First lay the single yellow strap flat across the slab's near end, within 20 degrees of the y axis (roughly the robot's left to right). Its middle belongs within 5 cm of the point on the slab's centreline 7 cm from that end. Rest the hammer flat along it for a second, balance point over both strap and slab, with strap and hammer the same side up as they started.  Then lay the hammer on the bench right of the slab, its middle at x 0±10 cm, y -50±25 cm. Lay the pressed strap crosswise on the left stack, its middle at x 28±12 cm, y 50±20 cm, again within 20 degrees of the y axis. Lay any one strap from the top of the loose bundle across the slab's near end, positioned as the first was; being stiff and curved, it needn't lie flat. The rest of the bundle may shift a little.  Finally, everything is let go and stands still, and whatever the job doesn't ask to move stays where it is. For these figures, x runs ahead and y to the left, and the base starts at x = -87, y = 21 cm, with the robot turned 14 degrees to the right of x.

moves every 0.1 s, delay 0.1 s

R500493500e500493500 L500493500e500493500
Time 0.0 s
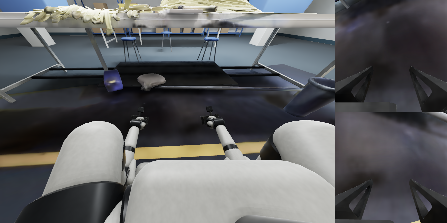C545 R587655387516567573597477500089e574601270 L441656386485566573597522500089e454602269

R500485500e501486500 L496488498e499486499
R501479501e501480500 L496482498e499480499
R500478501e500478501 L497480499e499479499
R500477501e500478500 L497480499e499478499
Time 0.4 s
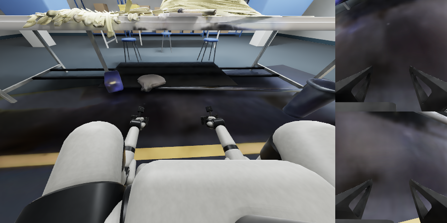C545 R587656387516567573597477500089e574602270 L441656386485566573597522500089e454602269

R500477501e500478500 L497479499e499478499
R500477501e500478500 L497478499e499478499
R501477501e501478500 L497478499e499478499
R501477501e501478500 L497479499e499478500
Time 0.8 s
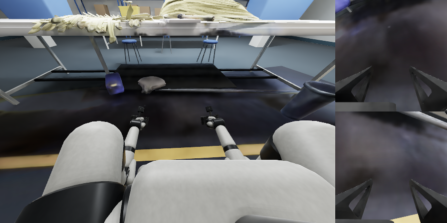C545 R587656387516567573597477500089e574602270 L441656386485566573597522500089e454602269

R501477501e500478500 L497480498e500478500
R500477501e500478500 L497480499e500478499
R500477500e500478500 L498480498e499478500
R501477500e501478500 L498479499e499478499
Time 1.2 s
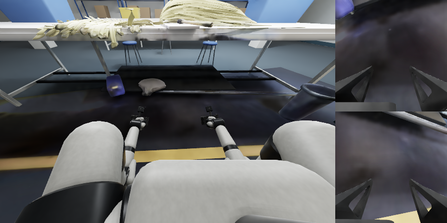C545 R587656387516567573597477500089e574602270 L441656386485566573597522500089e454602269

R501477501e501478500 L496479499e499478499
R501477501e500478501 L497479499e499478500
R500478501e500478500 L497479499e499478499
R501477501e500478500 L497479499e499478499
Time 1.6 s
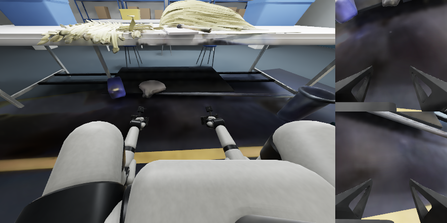C545 R587656387516567573597477500089e574602270 L441656386485566573597522500089e454602269

R501477500e500478500 L497479499e499478500
R501477500e501478500 L497478499e500478500
R500477501e501478500 L497478499e500478500
R501477501e500478501 L498480499e499479499
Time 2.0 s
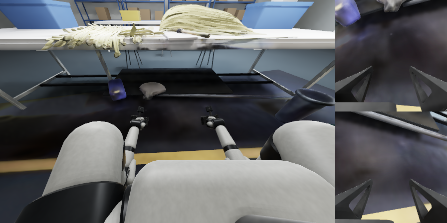C545 R587656387516567573597477500089e574602270 L441656386485566573597522500089e454602269

R500478501e500479500 L497481498e499479499
R501478501e500478500 L497479499e499478499
R501477501e500478500 L497479499e499478499
R501477500e501478500 L497479499e499478499
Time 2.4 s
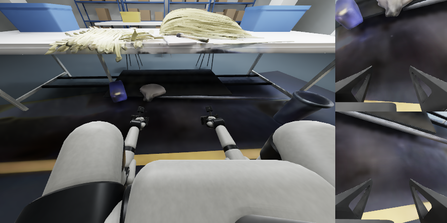C545 R587656387516567573597477500089e574602270 L441656386485566573597522500089e454602269

R500477501e501478500 L497479499e499478499
R501477501e500478500 L497479499e499478499
R500477501e500478500 L497479499e499478500
R501477501e500478500 L497478499e500478500
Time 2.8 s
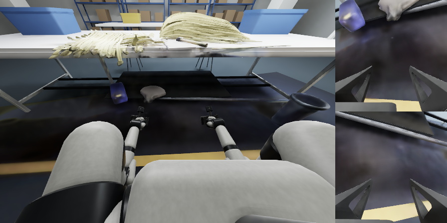C545 R587656387516567573597477500089e574602270 L441656386485566573597522500089e454602269

R501477500e501478500 L498478500e500478500
R501477500e501478500 L500479499e500478500
R501477501e500478500 L500479499e500478500
R500477501e500478501 L499479499e500478500
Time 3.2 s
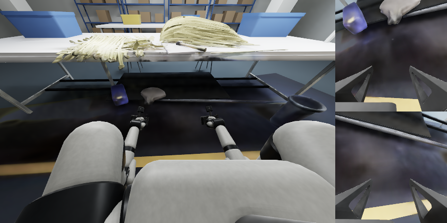C545 R587656387516567573597477500089e574602270 L441656386485566573597522500089e454602269

R501477501e500478500 L499479499e500479500
R501477501e501478500 L499479499e500479500
R501478500e501478500 L500480499e500479500
R501477501e500478500 L500480499e500478500
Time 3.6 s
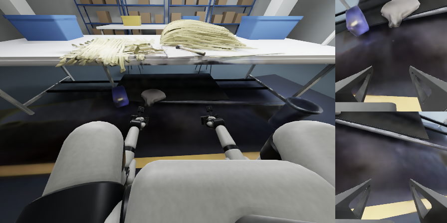C545 R587656387516567573597477500089e574602270 L441656386485566573597522500089e454602269

R500477501e500478500 L500480499e500478500
R500477500e500478500 L500479499e500478500
R501477500e501478500 L499479499e500479500
R501477501e501478500 L499479500e500479500
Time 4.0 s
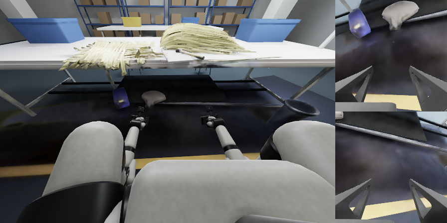C545 R587656387516567573597477500089e574602270 L441656386485566573597522500089e454602269

R500477501e500478501 L499479499e500479500
R500478501e500478500 L499479499e500478500
R500477501e500478500 L500479499e500478500
R501477501e500478500 L500479499e500478500
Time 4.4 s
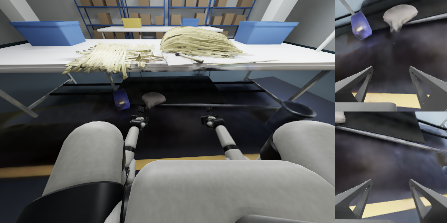C545 R587656387516567573597477500089e574602270 L441656386485566573597522500089e454602269

R501477501e501478500 L500480499e500479500
R501477500e501478500 L500480499e500479500
R501477501e500478500 L500480499e500479500
R500477501e500478500 L500479499e500478500
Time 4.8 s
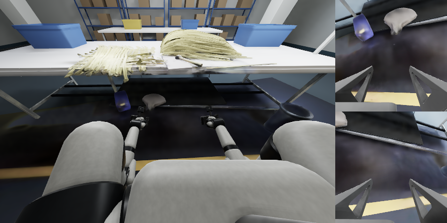C545 R587656387516567573597477500089e574602270 L441656386485566573597522500089e454602269

R500477501e500478500 L500478500e500478500
R501477501e500478500 L500478500e500478500
R501477500e501478500 L499479500e500478500
R501477500e501478500 L499478500e500478500
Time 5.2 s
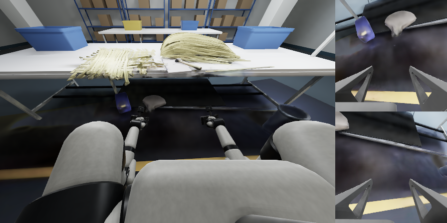C545 R587656387516567573597477500089e574602270 L441656386485566573597522500089e454602269

R501477501e500478500 L500478500e500478500
R500477501e500478501 L500478500e500479500
R501477501e500478500 L500478500e500479500
R501477501e500478500 L500479500e500479500
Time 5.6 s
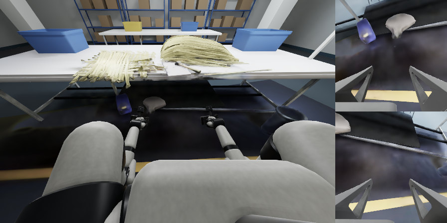C545 R587656387516567573597477500089e574602270 L441656386485566573597522500089e454603269

R501483501e500484500 L500485500e500484500
R501491500e501491500 L499491500e500491500
R500495500e500496500 L499496500e500496500
R500497501e500497500 Le501498500
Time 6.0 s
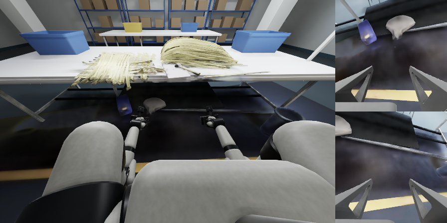C545 R587655387516567573597477500089e574602270 L441656386485566573597522500089e454602269

R500497501e500497501 Le500498500
R500498500e500497500 Le500498500
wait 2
R500498500
R500498500
hold
R500492500e500492500 L500492500e500492500
R501485500e500485500 L500485500e500485500
R501480500e500480500 L500480500e500480500
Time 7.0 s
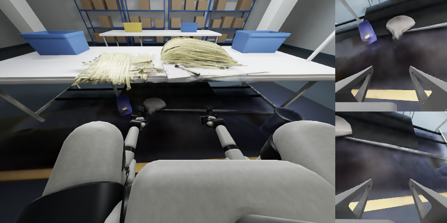C545 R587655387516567573597477500089e575602270 L441656386485566573597522500089e454602269

R501478500e500478500 L500479500e500479500
R501478500e500478500 L501479500e500478500
R501478500e500478500 L501478500e500478500
R501478500e500478500 L500478500e500478500
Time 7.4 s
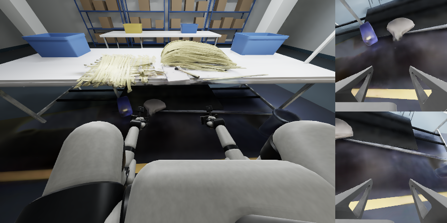C545 R587655387516567573597477500089e575602270 L441656386485566573597522500089e454602269

R501478500e500478500 L500479500e500479500
R501478500e500478500 L499479500e500479500
R501479500e500478500 L499478500e500479500
R501478500e500478500 L500479500e500478500
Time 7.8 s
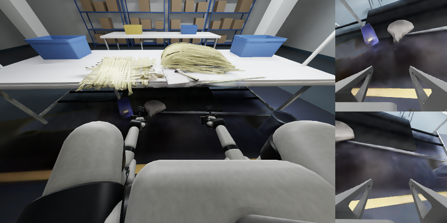C545 R587655387516567573597477500089e575602270 L441656386485566573597522500089e454602269

R500478500e500478500 L501479500e500478500
R500478500e500478500 L501478500e500478500
R500478500e500478500 L500478500e500479500
R500478501e500478500 L499479500e500479500
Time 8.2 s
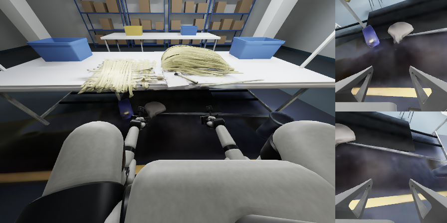C545 R587655387516567573597477500089e575602270 L441656386485566573597522500089e454602269

R501478500e500478500 L500479500e500478500
R501478500e500478500 L500479500e500478500
R500478500e500478500 L500478500e500478500
R500479500e500478500 L500478500e500479500
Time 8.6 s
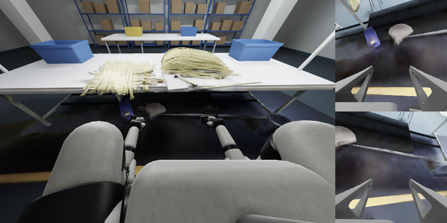C545 R587655387516567573597477500089e575602270 L441656386485566573597522500089e454602269

R501479500e500478500 L500479500e500479500
R500479500e500478500 L500479500e500478500
R500479500e500478500 L500478500e500478500
R501479500e500478500 L500478500e500478500
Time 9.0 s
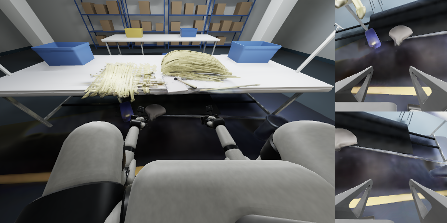C545 R587655387516567573597477500089e575602270 L441656386485566573597522500089e454602269

R500478500e500478500 L500479500e500479500
R500478500e500479500 L500479500e500479500
R500479500e500479500 L500479500e500479500
R500479500e500478500 L500478500e500478500
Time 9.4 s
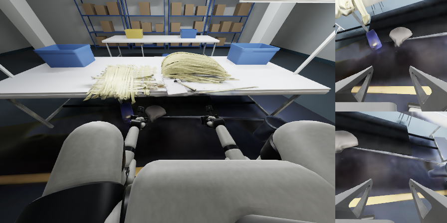C545 R587655387516567573597477500089e575602270 L441656386485566573597522500089e454602269

R500479500e500478500 L500478500e500478500
R500481500e500480500 L500481500e500480500
R500488500e500488500 L501488500e500488500
R500494500e500494500 L500494500e500494500
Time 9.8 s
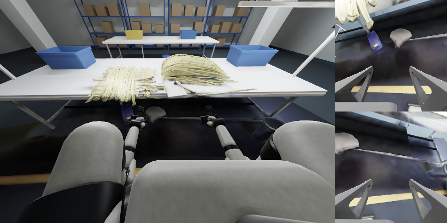C545 R587655387516567573597477500089e575602270 L441656386485566573597522500089e454603269

Re500498500 Le500498500
Re500499500 Le500499500
Re500499500 Le500499500
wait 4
R504497497498497499461 L504497498499504501471
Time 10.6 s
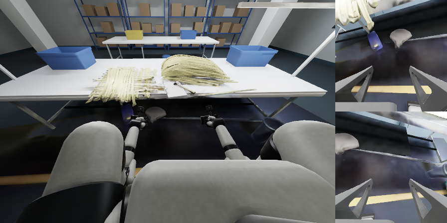C545 R587655387516566573597477500089e575602270 L441656386485566573597522500089e453602269

R508495494495494498461 L509495496498508502471
R514489490492489495476 L516491492496514503484
R517484488490485494500 L521491489495519504500
R522482487488483493500 L521489487494521506500
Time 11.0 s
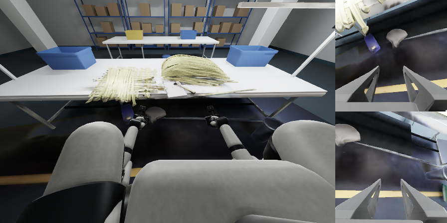C545 R591653382509574567595473517049e585597269 L448652384496568573595525481059e447600267

R524482486488483493500 L520489486494522507500
R523481485488483493500 L520486488495522506500
R523482484488483492500 L518483490495522507500
R523482485487482492500 L519482491495522507500
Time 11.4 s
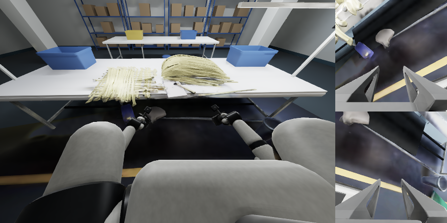C545 R600647376502584554584470544049e601585268 L458649378513575565582530450059e435593265

R523482486487482493500 L520482491495522507500
R523480488489483493500 L519482491496522507500
R524480488489483492500 L520481492496523506500
R522484486488482492500 L520481492496523506500
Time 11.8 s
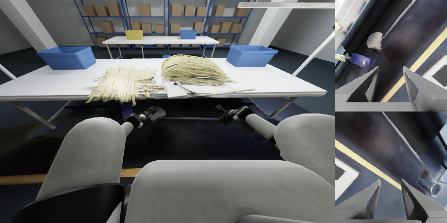C545 R606643370497592539570474566049e611571269 L466644373524580554562530428059e427585268

R523484487488482492500 L521480492496522506500
R524484488488483492500 L521480493497522506500
R522484488488484493500 L522480493497523506500
R521485488488483493500 L522481492496523506500
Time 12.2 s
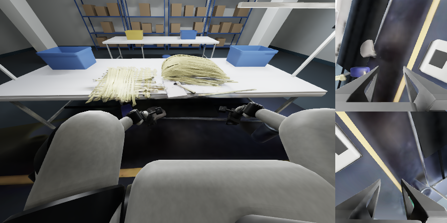C545 R615637363499598519545483588049e616557270 L477638367534587537529527408059e422574274

R521487488488483493500 L522480492496522506500
R520488488488483493500 L521481493496522506500
R519488488488483493500 L521482492496523505500
R528486481492485495500 L522482493496522505500
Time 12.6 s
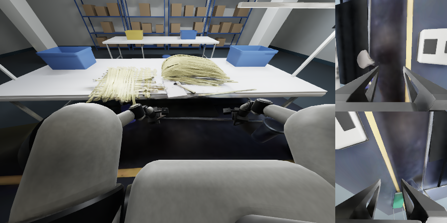C545 R621634358504600504523495597049e618551270 L485633363536591521500522403059e421567279

R538483475495487497500 L524482492496522506500
R551485466497489497500 L526481492496523505500
R555488464499489498500 L525481492496523505500
R555494462499488498500 L524481492496522505500
